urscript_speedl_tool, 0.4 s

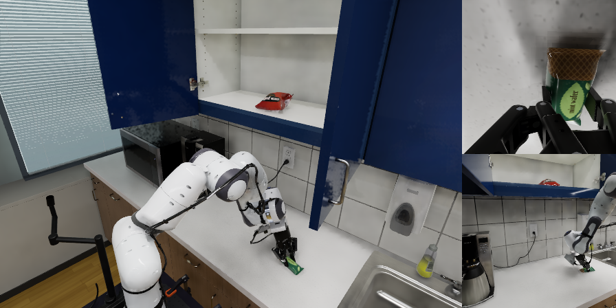R 264 945 914, 27 88 -39, 82 0 57, 40. Camera 960, 0 41 91, 100 0 0

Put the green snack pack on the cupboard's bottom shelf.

speedl(in_tool([-0.010, 0.001, -0.019, 0.00, 0.00, 0.00]), a=5)
rq_move(255)
